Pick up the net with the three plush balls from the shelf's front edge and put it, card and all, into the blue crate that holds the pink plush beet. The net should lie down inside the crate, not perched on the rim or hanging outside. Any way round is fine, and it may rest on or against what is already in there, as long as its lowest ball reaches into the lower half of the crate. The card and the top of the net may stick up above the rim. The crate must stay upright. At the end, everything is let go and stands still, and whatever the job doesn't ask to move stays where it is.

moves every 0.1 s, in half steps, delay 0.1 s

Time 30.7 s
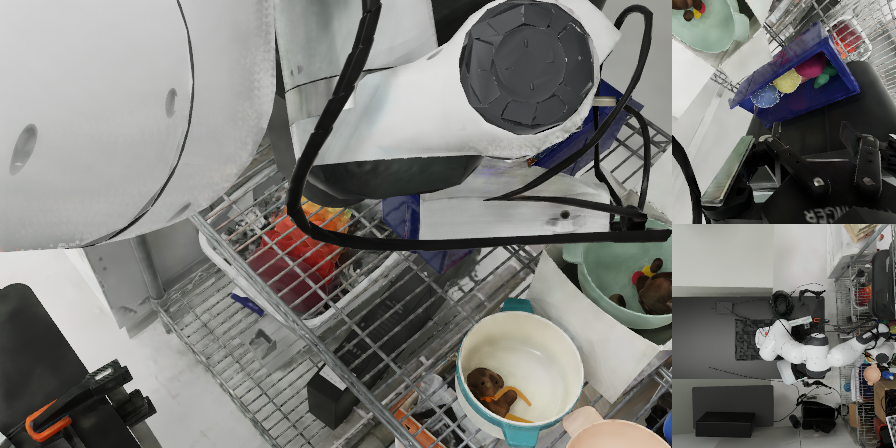C556 R534650379511580559401512503073e450545274

R503504503
R503502503
R503502503
R503502503
R503502503
R503502503
R503502503
R503502503
R503502503
R503502503
R503502503
R503502503
R505500504
R505500504
R505498504
R504500501
hold
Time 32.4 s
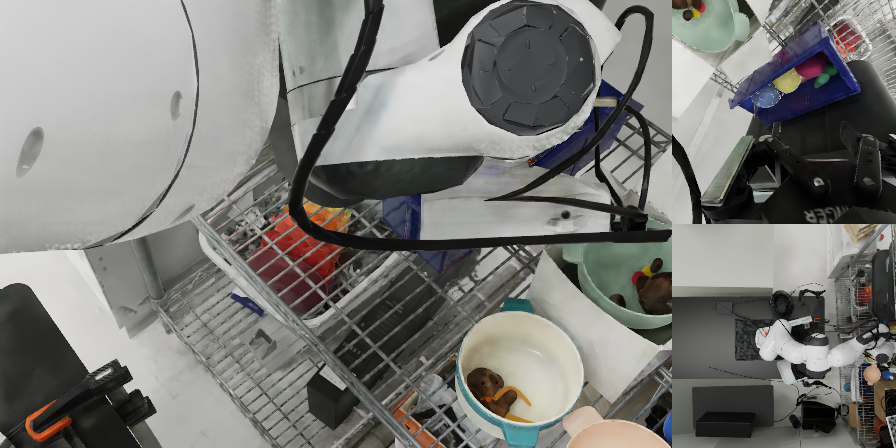C556 R534650379511580559401512503073e450546275

done
